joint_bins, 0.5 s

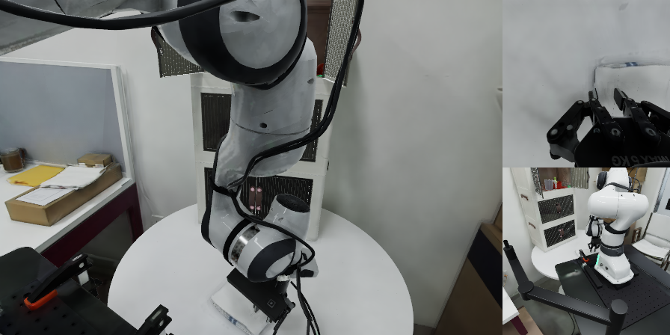R joints -35 67 9 -111 -15 174 -6, 473 -159 46, 1 13 -99, 18 98 13, 35. Camera 16 -369 654, 80 45 -39, 50 -86 3

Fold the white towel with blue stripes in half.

127 133 128 133 128 128 127 104
